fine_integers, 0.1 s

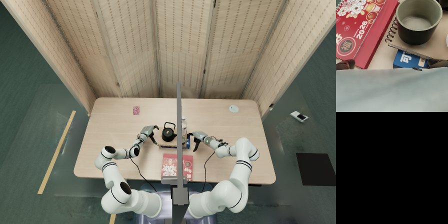R 435 -122 69, -31 63 -71, 94 32 -12, 104, tips -17 62 144, -22 154 144, -29 68 88, -42 76 74, -56 79 64. L 496 121 61, -6 -59 -81, 100 -6 -3, 105, tips -12 63 143, -2 158 145, 13 72 90, 29 80 81, 45 84 69. Camera -154 9 1348, 56 2 -83, 2 -100 -2
43480,-12246,6947,-14447,-19220,-4478,10399,-1745,6202,14375,-2154,15430,14373,-2915,6839,8840,-4169,7623,7448,-5605,7899,6428,49584,12071,6084,19205,18317,-6572,10498,-1192,6258,14285,-184,15790,14480,1307,7153,9021,2882,7954,8124,4456,8352,6876

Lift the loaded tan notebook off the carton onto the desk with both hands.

43358,-10844,7553,-14116,-19265,-4705,10400,-1745,6202,14375,-2154,15431,14373,-2914,6840,8839,-4169,7624,7448,-5605,7899,6428,49003,10765,6189,19259,18092,-6882,10500,-1194,6256,14286,-184,15791,14480,1307,7153,9021,2882,7954,8124,4456,8352,6875
